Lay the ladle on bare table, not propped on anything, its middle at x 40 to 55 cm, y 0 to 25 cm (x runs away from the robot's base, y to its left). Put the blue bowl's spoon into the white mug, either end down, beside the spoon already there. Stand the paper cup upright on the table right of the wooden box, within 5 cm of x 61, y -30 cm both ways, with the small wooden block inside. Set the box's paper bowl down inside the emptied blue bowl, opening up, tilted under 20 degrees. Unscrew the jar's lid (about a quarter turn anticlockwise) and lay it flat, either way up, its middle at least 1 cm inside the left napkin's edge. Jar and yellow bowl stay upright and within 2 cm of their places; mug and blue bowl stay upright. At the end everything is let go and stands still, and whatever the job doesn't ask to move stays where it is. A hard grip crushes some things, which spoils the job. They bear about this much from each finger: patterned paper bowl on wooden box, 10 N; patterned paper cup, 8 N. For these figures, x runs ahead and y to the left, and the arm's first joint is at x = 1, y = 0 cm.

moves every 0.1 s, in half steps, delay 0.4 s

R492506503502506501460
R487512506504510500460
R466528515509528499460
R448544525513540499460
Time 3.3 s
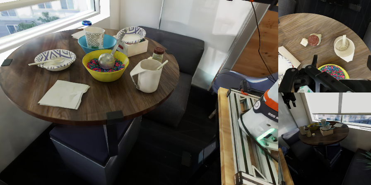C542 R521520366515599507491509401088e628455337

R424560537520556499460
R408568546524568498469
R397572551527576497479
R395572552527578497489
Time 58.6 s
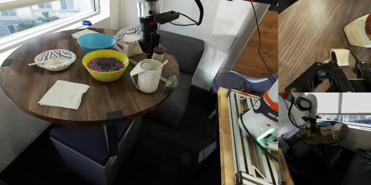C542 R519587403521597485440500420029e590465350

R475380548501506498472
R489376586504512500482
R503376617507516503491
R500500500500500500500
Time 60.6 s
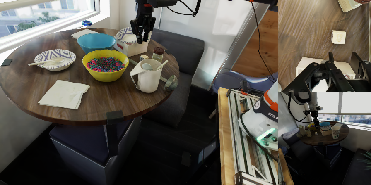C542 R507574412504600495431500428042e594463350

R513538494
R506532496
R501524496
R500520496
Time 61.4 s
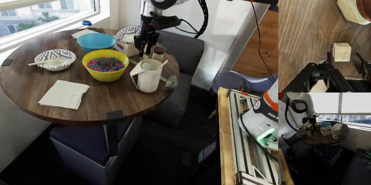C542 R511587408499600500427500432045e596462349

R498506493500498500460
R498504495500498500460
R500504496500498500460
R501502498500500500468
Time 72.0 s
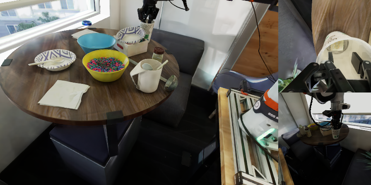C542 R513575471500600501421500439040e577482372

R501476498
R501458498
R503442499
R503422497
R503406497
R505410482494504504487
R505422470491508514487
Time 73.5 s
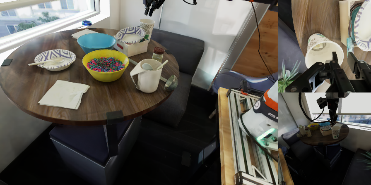C542 R512557460474596492417474450026e591469365

R496504471500502517500
R492496488502500511500
R490492498503498508500
R490490503504498506500
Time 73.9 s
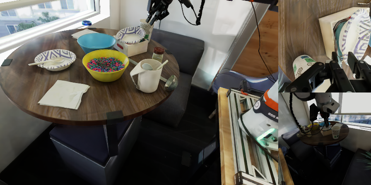C542 R514563447452587485422450462026e601463361

R490492505505498504500
R491492507505498504500
R492494505505498504500
R496496505
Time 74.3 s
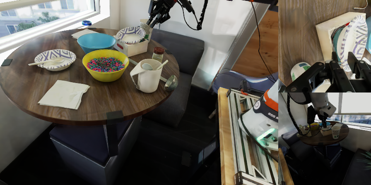C542 R514564444449584484424446464026e604461360

R500498504
R503500503
hold
hold
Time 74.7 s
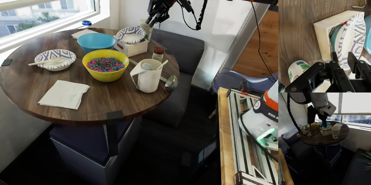C542 R513563444448584485425446462026e604461360

hold
hold
hold
hold
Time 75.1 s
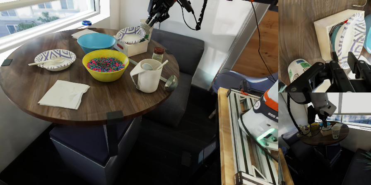C542 R513563445447584485425446462026e604461360

hold
R493510497
R487520495
R477534493503500499500
R470548495
R467556498
R466562500
R467560502
R468556505
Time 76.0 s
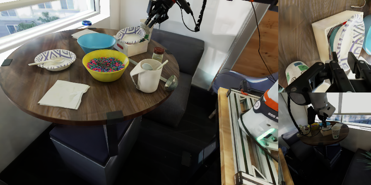C542 R512564443446583485426445462026e604462360

R471546508
R474536512
R476528512
R475524514
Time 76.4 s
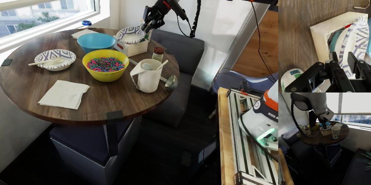C542 R508571441446583485426445462026e600463361

R480518514
R482514514
R484512515
R484510515
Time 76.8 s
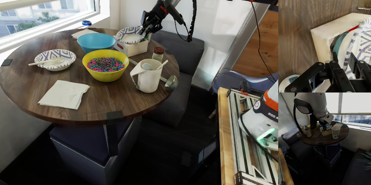C542 R506575440446583485425445462026e597465361

R485510516503498499490
R486510514503498499490
R490508509501498498492
R496504505
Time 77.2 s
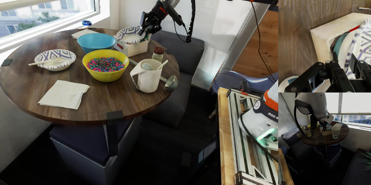C542 R505576440446583485425445462026e596465361

hold
R503498497
R506498496
R506498496
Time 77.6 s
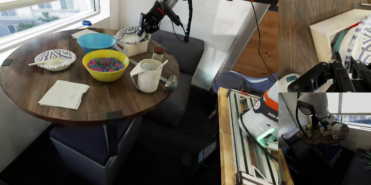C542 R503577442447584486425446461016e594466362

R506498496
R504498495
R502498494496500505500
R498496495493500512500
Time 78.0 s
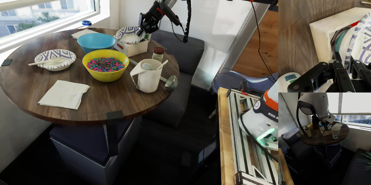C542 R503577442447584486425446461016e593467362

R496494494492500521500
R497494497491500524500
R499488497491500522500
R499480497493500519500
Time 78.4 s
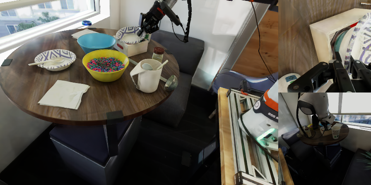C542 R503577442446583485426445462016e593467363

R500460496497498514500
R498444495499498508500
R498416493500498506500
R500396494
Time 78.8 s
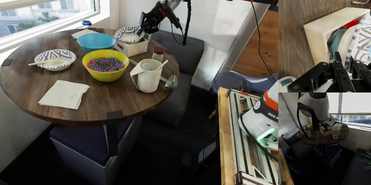C542 R502576442438576482432436465016e593467364

R505406493
R509424493
R512454492
R512478492
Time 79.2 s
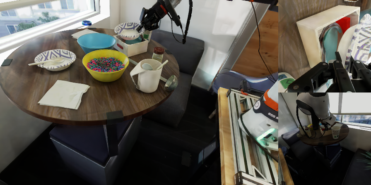C542 R501570442434573481435433465016e596466363

R512492492498502495500
R512496492498502493500
R512496492498502493500
R509494493
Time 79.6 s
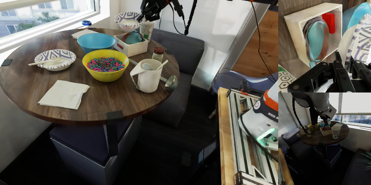C542 R501559442433571481437431464016e600463362

R505492493
R503496493
R500500494
R500502496
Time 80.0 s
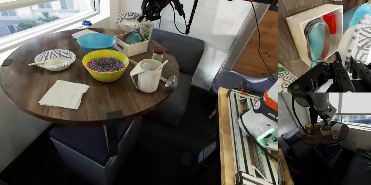C542 R502559442434573481435432465016e601463361

hold
hold
R500502504
R500502506
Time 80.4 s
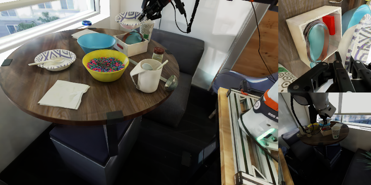C542 R502558441435573480435432465016e602462361

R500500504
hold
hold
hold
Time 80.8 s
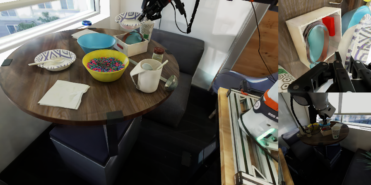C542 R502559440435573480435433465016e602462361

hold
R489504496
R476506489499504497500
R443516470500512496500
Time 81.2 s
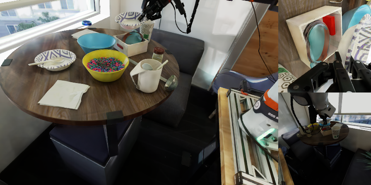C542 R502559441435573481435433465016e602462361

R415524455499518491500
R385532437501522487500
R369538429501526487500
R366546432501528485500
R367550439502528484500
R382552455501524485500
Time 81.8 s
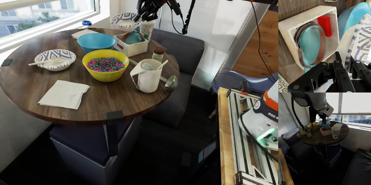C542 R495560437435575484431434469016e600463359

R394550470501522487500
R424560490502516490500
R448568506501510492500
R468570516502506494500
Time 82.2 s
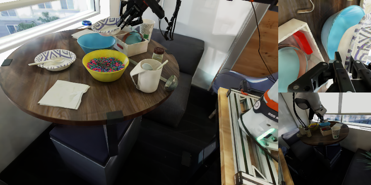C542 R476564423439579493424439479016e594464355

R478568517
R479554516
R481542512
R486516514499500504510
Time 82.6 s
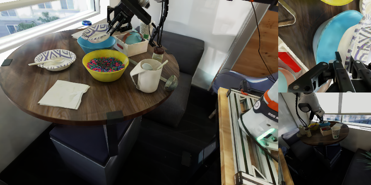C542 R467570418442582497420442484016e586468353

R494496515500498504510
R503478514500498504507
R511466511
R529462509
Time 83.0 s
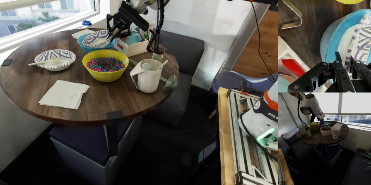C542 R467577419444583499418445486017e582471353

R548464508
R545476506497490497500
R532486501494482493500
R507498498489474489500
